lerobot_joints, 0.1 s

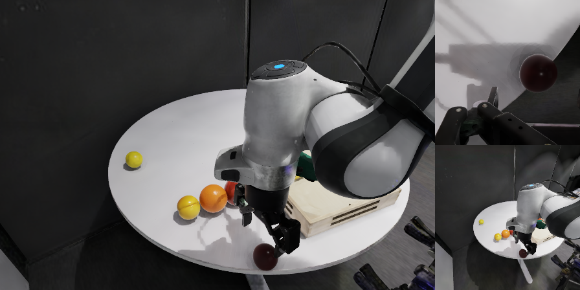R joints 3 26 29 -132 -25 153 -39, 427 290 79, -1 1 -100, -100 -2 1, 88. Camera 199 536 531, 69 -45 -56, -56 -82 -3
{"j1.pos": 2.5, "j2.pos": 25.9, "j3.pos": 28.5, "j4.pos": -132.3, "j5.pos": -24.7, "j6.pos": 153.0, "j7.pos": -39.2, "grip.pos": 100}

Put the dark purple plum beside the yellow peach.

{"j1.pos": 2.4, "j2.pos": 24.0, "j3.pos": 28.6, "j4.pos": -134.6, "j5.pos": -24.7, "j6.pos": 154.0, "j7.pos": -38.5, "grip.pos": 100}
